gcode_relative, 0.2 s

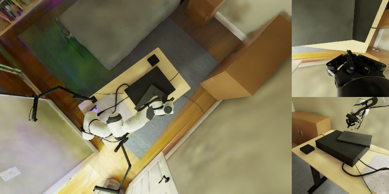R 273 758 60, -9 36 -93, -24 90 37, 0. Camera 194 489 1452, -8 6 -99, 60 80 0

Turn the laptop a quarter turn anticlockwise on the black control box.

G91 G1 X-6.1 Y-1.5 Z-4.2 A-0.1 B0.0 C0.1 S0.0
